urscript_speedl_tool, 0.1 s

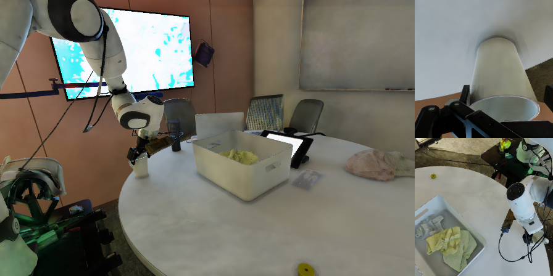R -351 387 917, -40 87 29, -57 1 -82, 88. Camera 473, -2 30 95, 100 6 0

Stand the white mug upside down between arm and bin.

speedl(in_tool([0.005, -0.001, -0.003, 0.00, 0.00, 0.00]), a=5)
rq_move(1)
